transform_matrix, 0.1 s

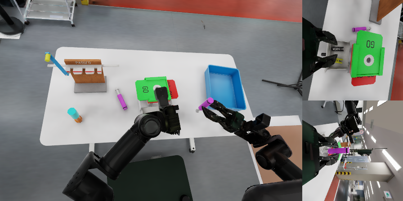R 379 -188 241, 64 77 0, 77 -64 0, 24. L 397 7 78, 33 2 -94, 9 -100 1, 41. Camera 176 188 850, 37 -21 -91, -16 -97 16
right matrix: -0.001 0.766 0.643 0.379 0.004 -0.643 0.766 -0.188 1.000 0.003 -0.002 0.241; gripper: 0.024
left matrix: 0.938 0.092 0.333 0.397 0.090 -0.996 0.019 0.007 0.334 0.012 -0.943 0.078; gripper: 0.041

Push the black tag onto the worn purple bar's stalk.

right matrix: -0.002 0.766 0.643 0.379 0.003 -0.643 0.766 -0.188 1.000 0.003 0.000 0.241; gripper: 0.000
left matrix: 0.936 0.089 0.341 0.402 0.085 -0.996 0.028 0.010 0.342 0.003 -0.940 0.080; gripper: 0.042
